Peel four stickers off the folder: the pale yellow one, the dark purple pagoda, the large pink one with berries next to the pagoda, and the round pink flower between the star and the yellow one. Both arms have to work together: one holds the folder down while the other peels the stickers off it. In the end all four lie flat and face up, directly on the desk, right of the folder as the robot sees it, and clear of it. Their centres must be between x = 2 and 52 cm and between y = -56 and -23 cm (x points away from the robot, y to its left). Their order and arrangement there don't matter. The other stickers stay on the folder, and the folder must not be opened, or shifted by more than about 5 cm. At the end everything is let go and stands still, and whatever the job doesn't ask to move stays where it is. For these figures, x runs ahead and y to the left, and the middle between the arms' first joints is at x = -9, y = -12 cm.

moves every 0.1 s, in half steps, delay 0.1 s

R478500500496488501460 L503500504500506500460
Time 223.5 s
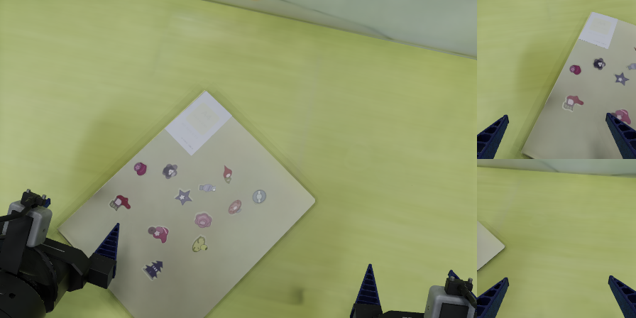C574 R559677264506555583600500493104e551616143 L450685283527561574594499467104e412618173

R458502501492474499460 L505500505502512498460
R444500505491466497460 L508500511504518497460
R440500504491466497469 L510502512503524495460
R438502505491466497482 L511502514503526495460
R440502504491464497494 L509502515504526497460
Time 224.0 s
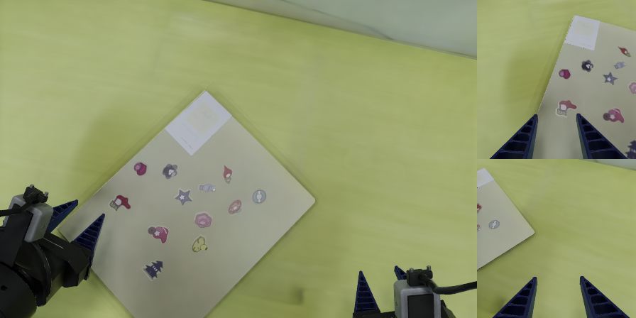C574 R548679263487562577599499517043e564617147 L453685285540559570588497453034e399616182

R440502504491464495500 L513502514503526495474
R440504504491464495500 L513504514503526495492
R438504505491464495500 L512506512504526497500
R442506504493464493500 L512506512504526497500
R442506504493464493500 L512506512503526495500
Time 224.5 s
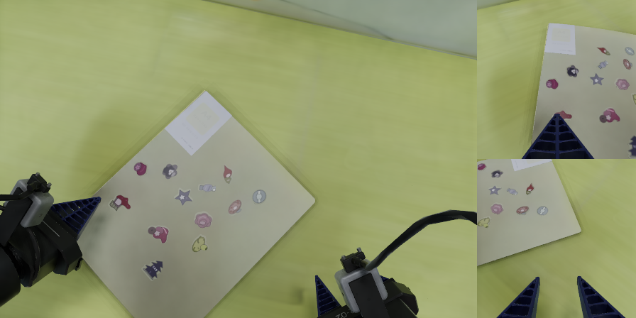C574 R532681263466570563588499548040e579623160 L456686288558555560574495433000e380610203

R443510502493466493500 L512506512503528495500
R442510504494466491500 L512508510504528497500
R441512502494464491500 L512508510504526497500
R440510504495464493500 L512510508501526496500
R444512504494466491500 L512510510504526497500
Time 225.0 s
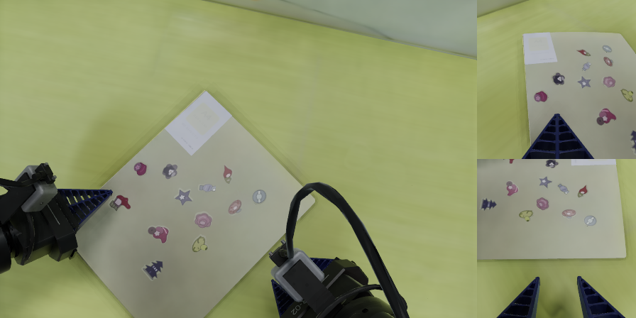C574 R517683263454576546568497573040e583631179 L460687291574550546555494417000e373602230

R444512504494466491500 L510510510504526497500
R443512502496464490500 L512510508504526497500
R443514502498464488500 L508512511506528497500
R443514502496466489500 L510512509504526497500
R443514502496466490500 L510514509504526497500
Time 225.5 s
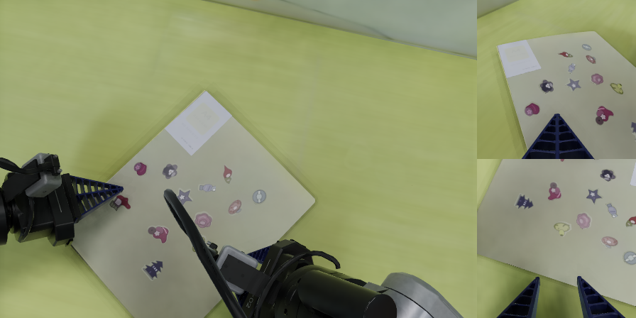C574 R502687263450582526541496591040e579637200 L463689292585546528533495406000e377599250

R446516503498464490500 L511512506503526495500
R447518501500464488500 L508514509506526497500
R447518501500466488500 L509514507506526497500
R447520501500466488500 L509516507503526495500
R450520503502466487500 L507516505503524495500
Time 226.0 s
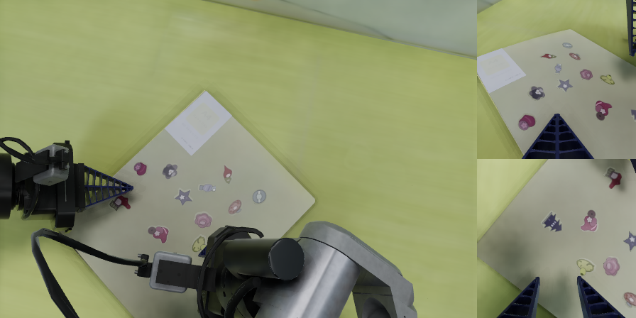C574 R487691263452587510509494599040e569639219 L466692293591541507509497400000e384604260

R472512501501480494500 L501510506504514499500
R476512500501484494500 L503508504502512500500
R472516501501480494500 L506508501502516498500
R470512501501478494500e477486543 L505510503502514498500
R484510501501488496500e492486534 L501508504502508500500
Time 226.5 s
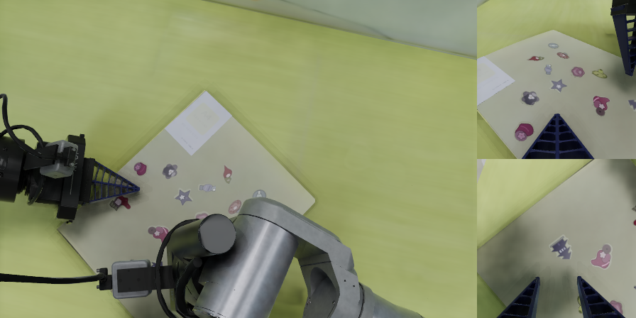C574 R478695263457590501488493599040e561638229 L468695293592538493493499400000e391609265

R486510502503490495500 L500504502502506500500
R488512500501490496500 L502502500
R488508500502490498500 L500504500500504500500
R490508502500492498500 L500502500
R490508500500492498500e496486525 L502502502500504500500
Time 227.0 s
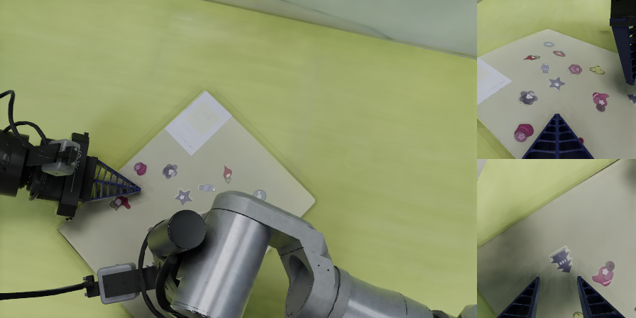C574 R475697264460592498479492597040e558636234 L468696293592538489489499401000e394611267

R490506502502492498500e498484527
R494508503502492498500 L502502500502504500500
R494506501502494498500
R496504501
hold
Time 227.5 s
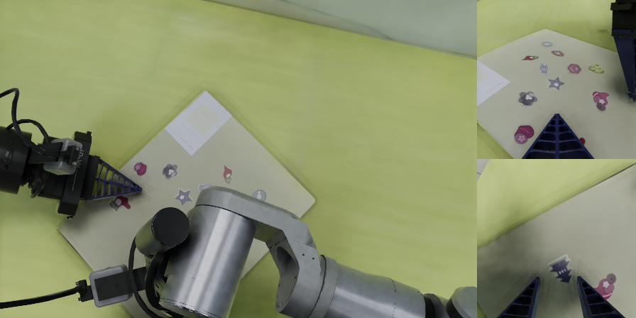C574 R473699264461592497473492596040e556634238 L468696293592538487486500401000e396612267

Re504494510
Re504494510
hold
hold
hold
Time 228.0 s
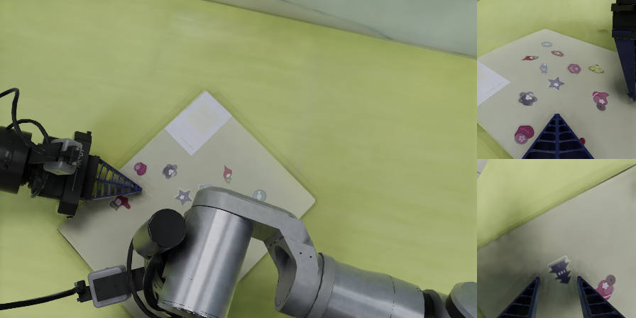C574 R473699264462592497472492596040e556633239 L468696293592538487486500401000e396612268

R498506502 L498508502
R498510502 L498516502
R498508502 L498516502
R496506501 L496514501
R496508501e502490514 L496512501
R496504501e505488515 L496508501
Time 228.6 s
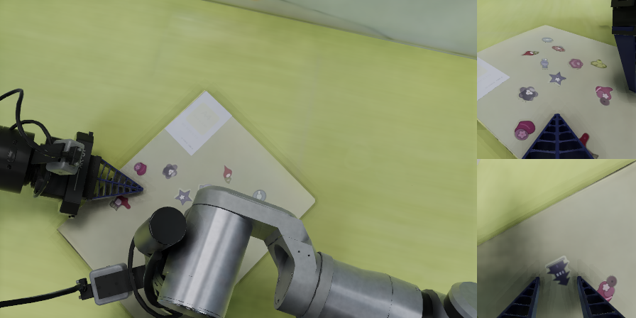C574 R472701264462592497472492596040e556633239 L468699294592538487486500401000e398615268

R503506504 L498508500
R500508500 L500510500
R500508500 L500510498
R500506498 L498510498
R500506498e504492510 L496510499
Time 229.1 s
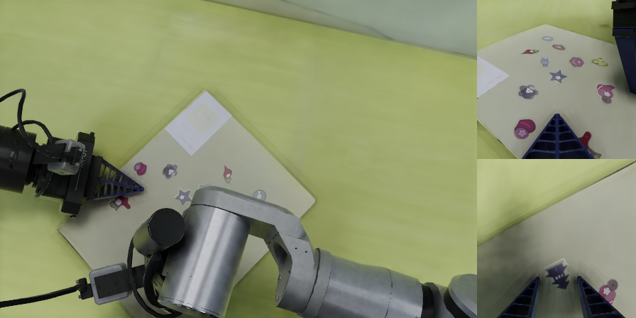C574 R472702265462592497472492596040e556632241 L468700294592537487485501401000e400617268

R502506498e504492510 L496510499
R506506499 L496510499
R506506499 L496510499
R506506499 L496510499
R506506499 L496510499
R506506499 L496510499
R506506499 L496510499
R506506499 L496510499
R506506499 L496510499
R506506499 L496510499
R506506499 L496510499
R506506499 L496510499
R508504499498502498494 L496508501
R510504496498502498494 L496506501
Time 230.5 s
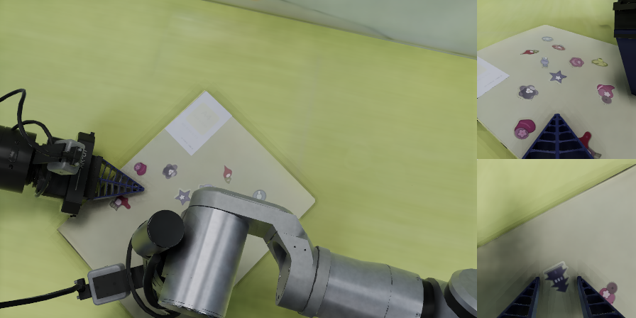C574 R471702264461592497472492596039e556631242 L468700294592537486485501401000e400617268

R508504499500502498463 L496506501
R508504501502502498465 L496506501
R506504499500500498476 L496506501
R506504499500500498476 L496506501
R506504501500502498476 L496506501
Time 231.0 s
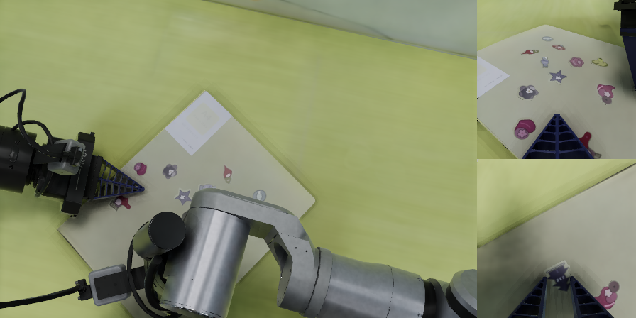C574 R472702264461592497473492596026e557631242 L469700294592537487485501401000e400617268

R506496501 L496506501
R506490499 L496506501
R506484501 L496506501
R500484502e509484517 L498504500
R494482503e507484517
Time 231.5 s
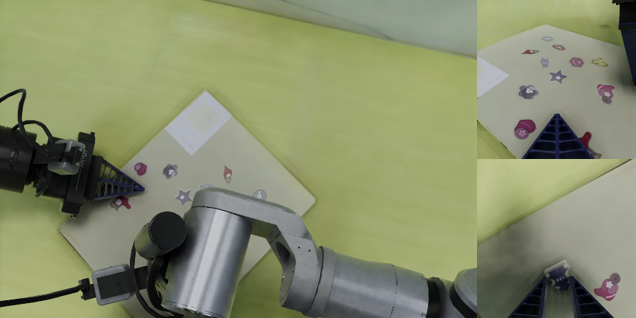C574 R474701264463593497474493596026e557631243 L469700294592537487485500401000e400617268

R496484501
R496484499 L498502500
R496484501
R496484501 L500500500
R496490499
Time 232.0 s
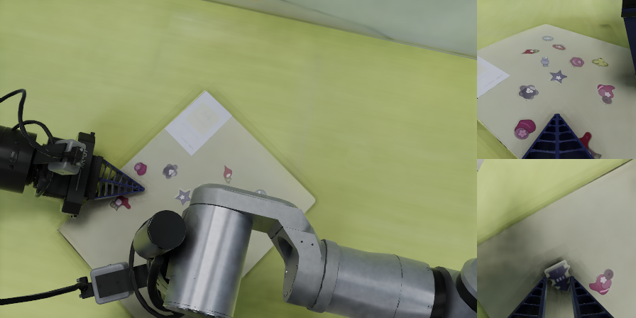C574 R474698264463593497474492596026e558628245 L469700294592537487486500401000e400616268

R494492501e503492508
R494494501e503492508
R494496501
R496496499
R496496499
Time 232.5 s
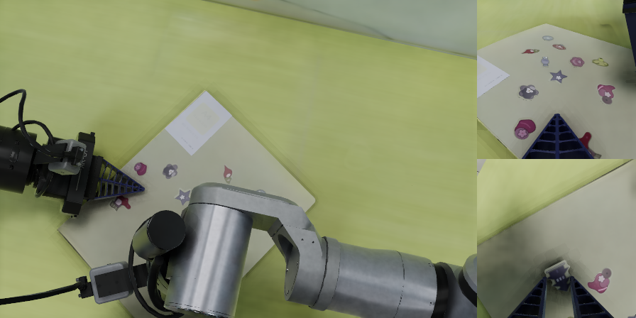C574 R474697264463593497474492596026e559628246 L469700294592538487486500401000e399616268

R496496499
R496498501
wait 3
R521494492
R544490484498498500490
R561492477
R565494475498500500490
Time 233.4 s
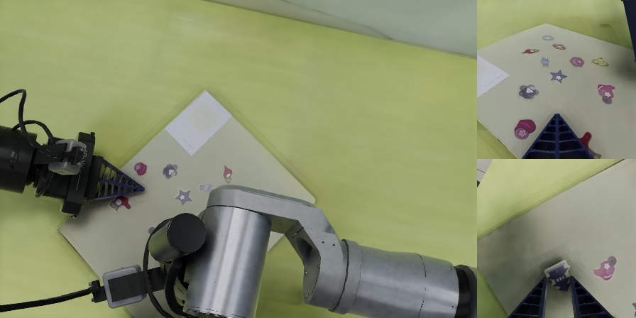C574 R480696263462592496473493596026e565627244 L469700294592538487486500401000e399616268

R562496473
R561496475496500499490
R563498475
R563500477
R562502473
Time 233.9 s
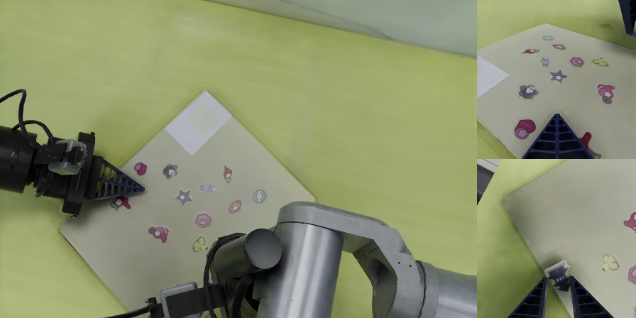C574 R497695257463593495473495596026e580623237 L469700294592538487486500401000e399616268

R565502475496500501490
R563502475
R563506477e547484453
R562508473498500500490e544482450
R563508475496500499490
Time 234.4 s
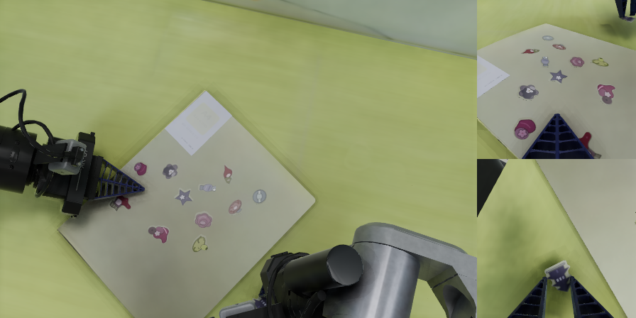C574 R514696251463593493473496596026e594618227 L469700294592538487486500401000e399616268

R563510477
R563516477498502498490
R562518473
R555524478496500501490
R549528479
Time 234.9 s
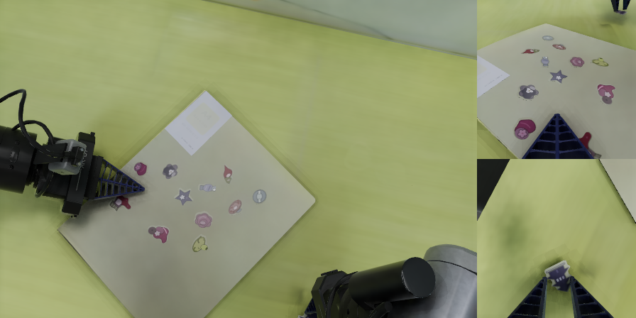C574 R529699245463593491473499596026e604610217 L469700294592538487486500401000e399616268

R536522488
R518518489
R509516494
R507512495498500498515e502490514
R504506497498500498515e501486520
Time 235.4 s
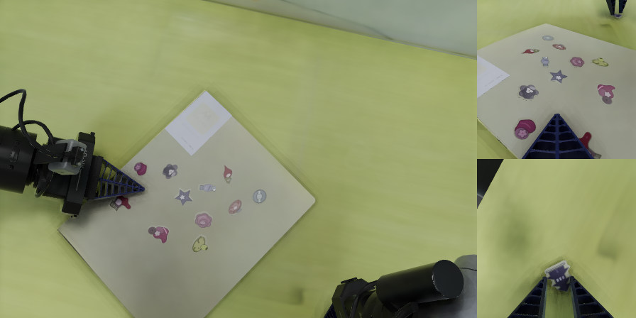C574 R535704243463592490473500596027e606608213 L469700294592538487486500401000e399616268

R504498501500500498511
R504494499
R494468501
R487444504
R489462506
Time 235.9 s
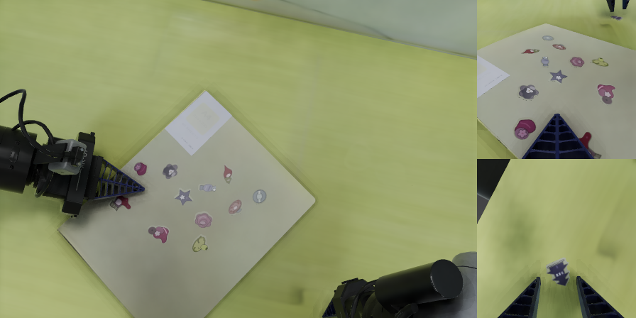C574 R535700243464593489473501596039e607605216 L469700294592538487486500401000e399616268

R496490503
Re501492506
Re501492506
hold
hold
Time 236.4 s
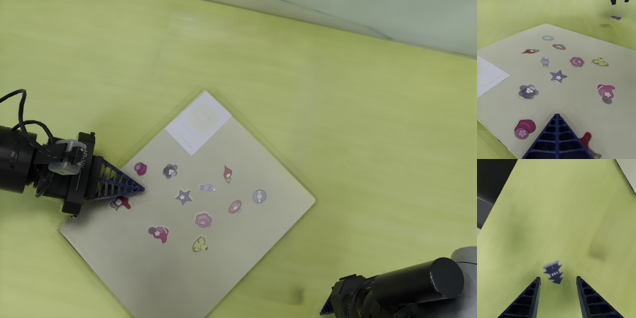C574 R534697244464593490473500596039e607603218 L469700294592538487486500401000e399616268

hold
hold
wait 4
R482494511500508502500
R465490520500514502500
R449488531503518504500
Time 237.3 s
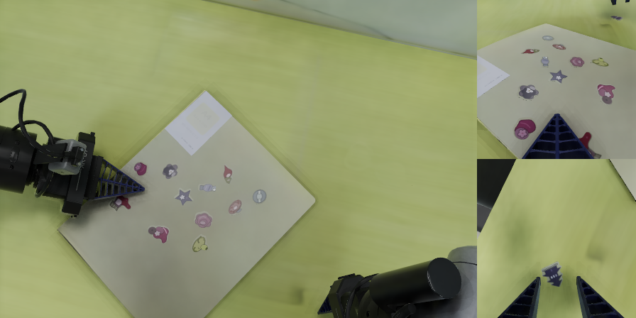C574 R532696245463592491477501597039e606604219 L469700294592538487486500401000e399616268

R439488537503524506500
R450490529501518504500
R450494527501518504500
R443494536503522504500
R449494531503520504500
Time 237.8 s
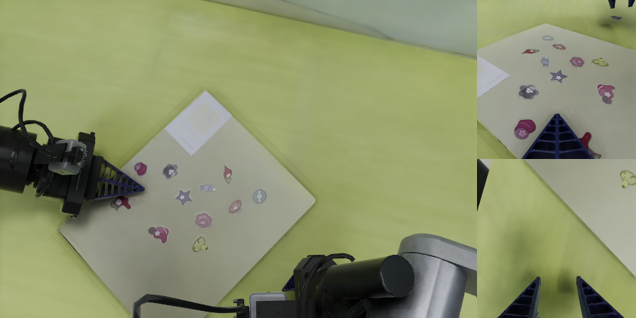C574 R518694253459591499497499600039e600612224 L469700294592538487486500401000e399616268

R449496533503520504500
R443498536501524504500
R448498529500522502500
R450500531502522502500e453544508
R443500536503524504500e444546507
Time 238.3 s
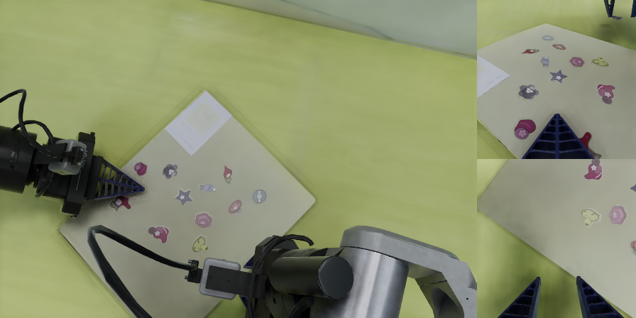C574 R503692261457590510517498598039e590622229 L469700294592538487486500401000e399616268

R448502529501522504500
R448506529500520502500
R443508532502524502500
R448506529503522504500
R457512524500518502500
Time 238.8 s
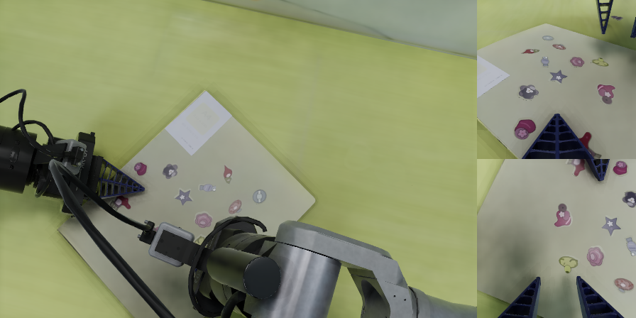C574 R488692270457588521538496593039e575631231 L469700294592538487486500401000e399616268

R463516523500518500500
R465514518500516502500
R474512513500512500500
R483510507500508500500
R487510506500506500500
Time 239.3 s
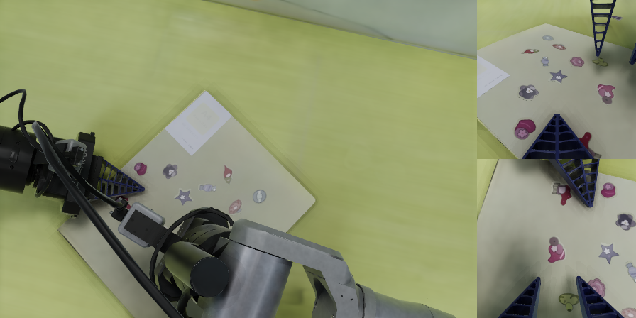C574 R479695275459587528550496587039e565635232 L469700294592538487486500401000e399616268

R489514506500508500500
R489512506500506500500
R490512504500504500500
R491510506500506500500
R492510501
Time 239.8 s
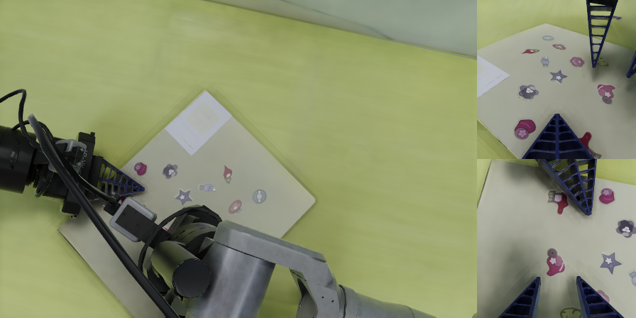C574 R476697277460586531554495584039e561637232 L469700294592538487486500401000e399616268

R492510503500504500500
R494508503
R496506499e502494510
R500504498e504494510
R502502502
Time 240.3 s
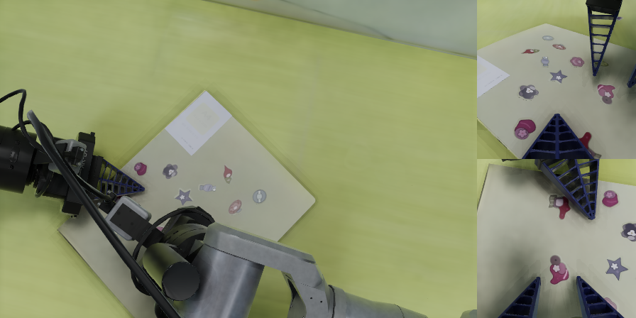C574 R475698277460586531556496583039e559637233 L469700294592538487486500401000e400616268

hold
hold
R500510500 L498504500
R500518500 L496506501
R500518498 L496506501
R500514498 L496506501
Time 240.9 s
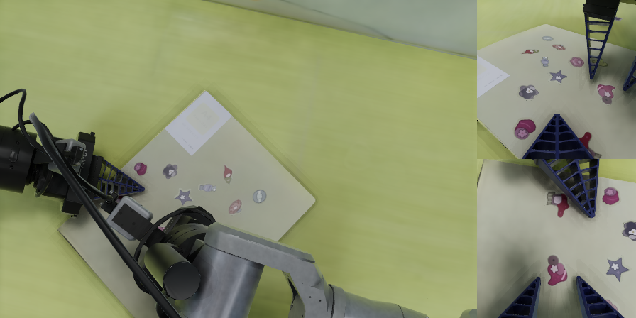C574 R475700278461586532556495583039e559637233 L469700294592537487486500401000e400617268

R500508498500500500462 L496506501
R500504498500500500462e503496508 L496506501
R502504500498500500477e505494507 L496506501
R502504498498500500480 L496506501
R502502498500500500480 L496506501
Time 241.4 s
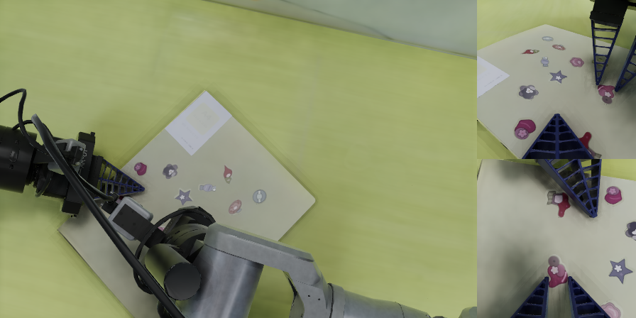C574 R475701278460586532556496583022e560636233 L469700294592537487485500401000e400617268

R502502498500500500480 L496506501
R502496498 L496506501
R502490498 L496506501
R502484498 L498504500
R502482500 L498504500
R500484502
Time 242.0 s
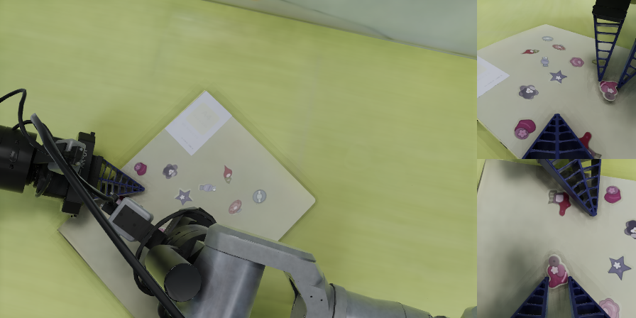C574 R475699277460586531556496583022e560636234 L469700294592537487486500401000e400617268

R500486502e505490515 L498502500
R500486502e505488517
R500486500 L500500500
R500488500
R500492500
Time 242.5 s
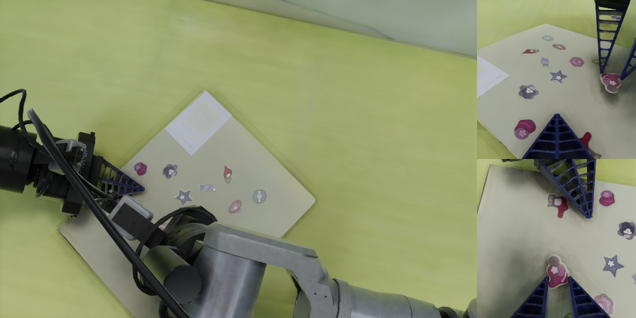C574 R475697277460586531556496583022e561634236 L469700294592538487486500401000e400616268

R500496502
hold
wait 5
R521494492
R544490484
R559494478
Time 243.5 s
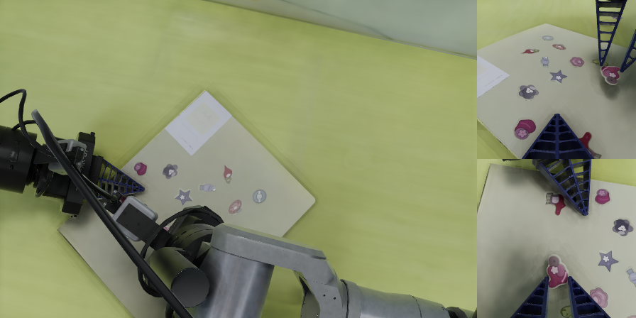C574 R478695276460586532556495583022e565634235 L469700294592538487486500401000e399616268

R563494475498500500490
R563496475
R561496475498500502490
R562500473
R563500475
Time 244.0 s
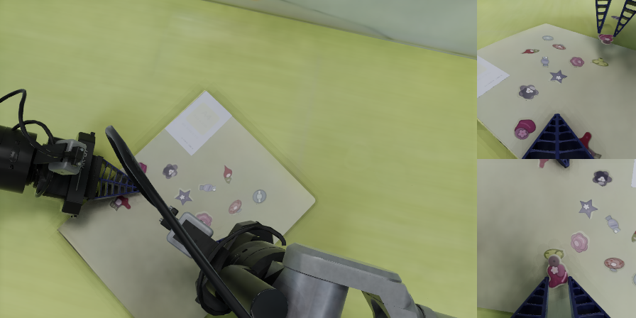C574 R496694271460586531557496582022e581630227 L469700294592538487486500401000e399616268

R563502475498498500490
R563504475496498503490
R563506477e549474445
R565508475e543472444
R564510473
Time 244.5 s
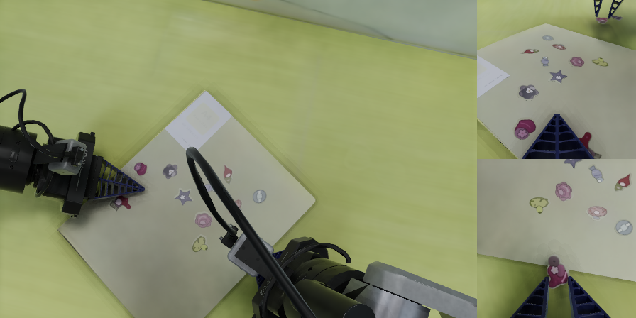C574 R513695265459586530556498583022e595621217 L469700294592538487486500401000e399616268

R565510475
R563514475
R563518475498502500490
R563520477
R561528479496500501490
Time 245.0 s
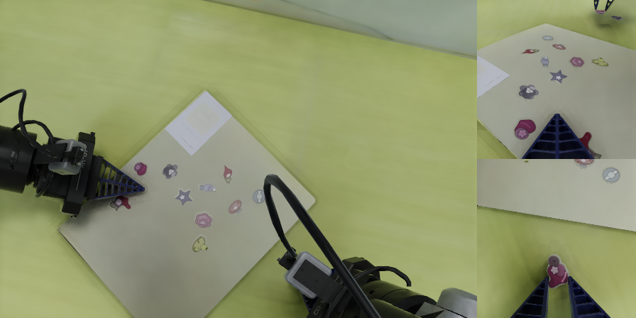C574 R529698259459586529556499583022e605611206 L469700294592538487486500401000e399616268

R552532481
R538526485e505490481
R518518489
R509516494
R506512497500500500517
